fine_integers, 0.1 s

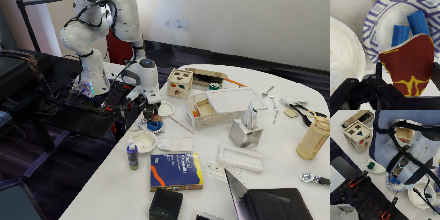R 366 -61 119, 2 5 -100, 15 99 5, 62. Camera 733 -928 984, -25 72 -65, 95 33 0
36587,-6125,11903,2413,31186,799,6216

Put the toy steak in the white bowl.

35480,-10773,12813,2190,31391,408,2290
